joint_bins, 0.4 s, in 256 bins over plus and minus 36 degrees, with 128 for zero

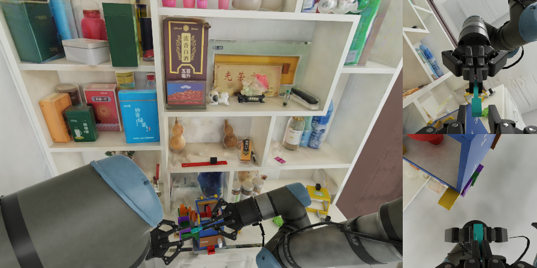R joints -53 -100 -139 22 137 117, 351 34 221, 0 90 -43, -83 -24 -51, 6. L joints -53 -94 -139 -136 22 -141, 348 93 197, 24 -97 8, -83 -25 -50, 28. Camera -95 108 817, 86 -9 -50, -8 -100 3

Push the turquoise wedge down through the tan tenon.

128 128 128 128 128 128 0 125 128 129 126 125 130 82
